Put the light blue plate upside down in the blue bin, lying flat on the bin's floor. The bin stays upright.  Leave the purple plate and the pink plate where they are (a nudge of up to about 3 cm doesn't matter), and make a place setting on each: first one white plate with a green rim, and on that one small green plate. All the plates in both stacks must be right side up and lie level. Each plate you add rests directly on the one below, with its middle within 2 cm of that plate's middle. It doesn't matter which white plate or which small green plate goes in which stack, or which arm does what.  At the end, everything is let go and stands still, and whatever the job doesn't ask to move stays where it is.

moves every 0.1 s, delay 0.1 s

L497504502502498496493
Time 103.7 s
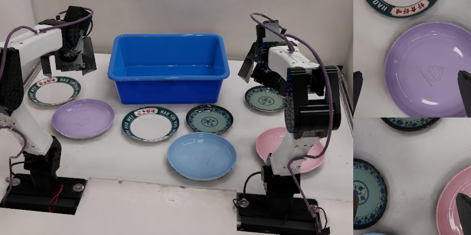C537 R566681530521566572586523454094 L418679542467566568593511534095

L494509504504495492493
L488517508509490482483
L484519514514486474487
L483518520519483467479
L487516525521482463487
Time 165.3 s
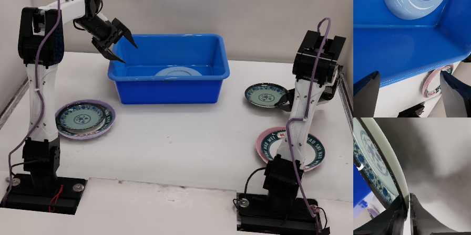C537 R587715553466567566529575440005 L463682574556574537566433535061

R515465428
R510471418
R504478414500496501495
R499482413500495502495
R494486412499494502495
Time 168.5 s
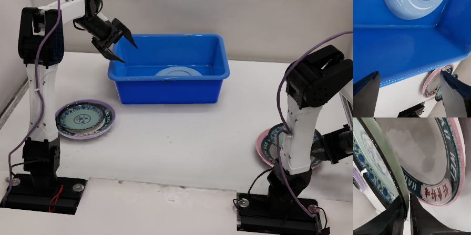C537 R592711487463568564528573438005 L463682574556574537566433535061

R506521502502500496495
R506511503498500493514
R505503504493499491512
R507497498488499490515
R510495490484499488505
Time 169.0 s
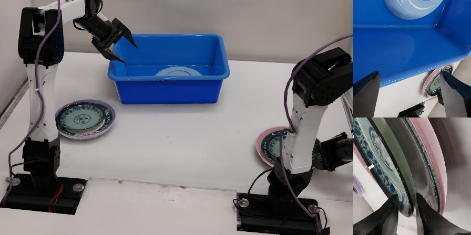C537 R592714488466570563530571437018 L463682574556574537566433535061

R516490480482500487506
R519484474481500488500
R517478481485500490507
R512477488489500493506
R503472499494500496520
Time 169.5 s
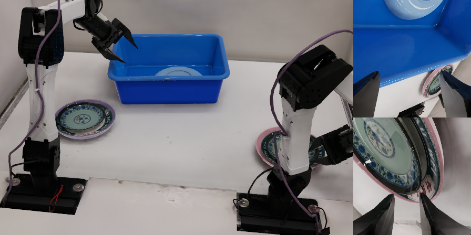C537 R595708484471579555535562429030 L463682574556574537566433535061

R499465507497501498516
R498458514499502498526
R496452520502502498516
R495455520502502499512
R495459519502502500500
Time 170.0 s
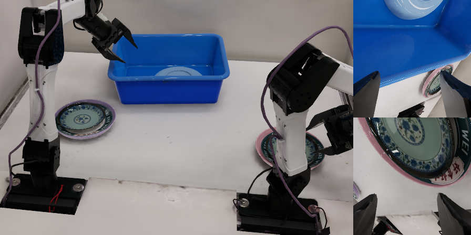C537 R594695490472577557534563430058 L463682574556574537566433535061

R497472513
R499483508
R501490503499501497500
R503492502500501496500
R504492502500500495500
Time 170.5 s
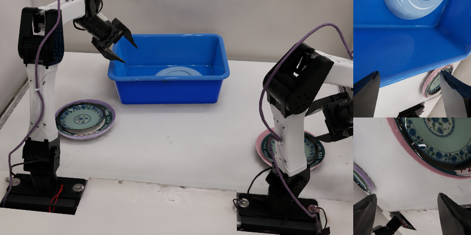C537 R592691491470576557530565430059 L463682574556574537566433535061

R504493503500500495500
R504494502500500495500
R504496502500500496500
R503500500499500497500
R503502499
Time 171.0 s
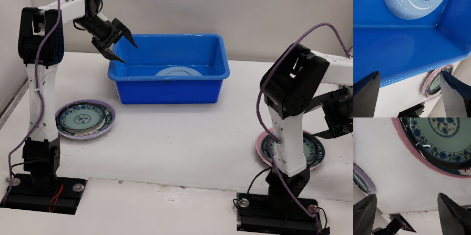C537 R592688492472576558531565431059 L463682574556574537566433535061

R503502499
R503502499
R503502499
R502502499
R502502499
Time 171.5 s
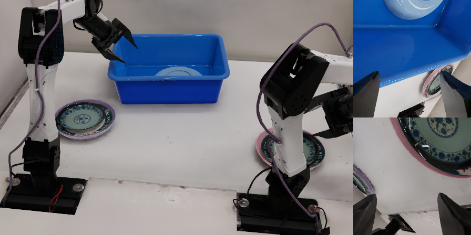C537 R592689492473577557532564430059 L463682574556574537566433535061

hold
hold
hold
hold
hold
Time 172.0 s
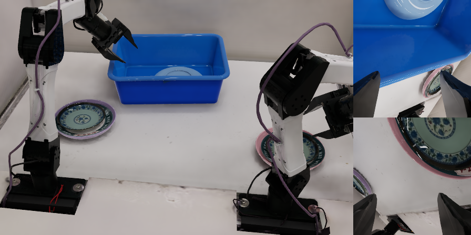C537 R593689492473578557533563430059 L463682574556574537566433535061

hold
hold
hold
hold
hold
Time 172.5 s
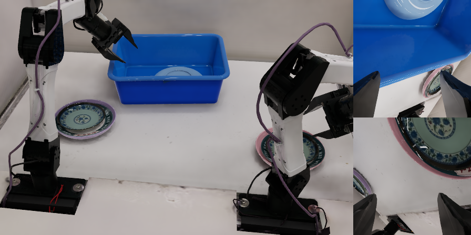C537 R593689492473578557533563430059 L463682574556574537566433535061

hold
hold
hold
hold
hold
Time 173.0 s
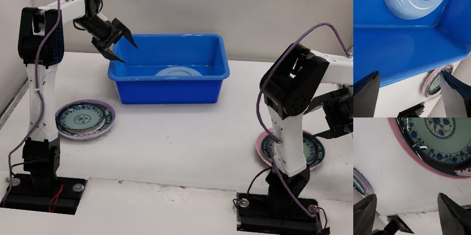C537 R593689492473578557533563430059 L463682574556574537566433535061

done
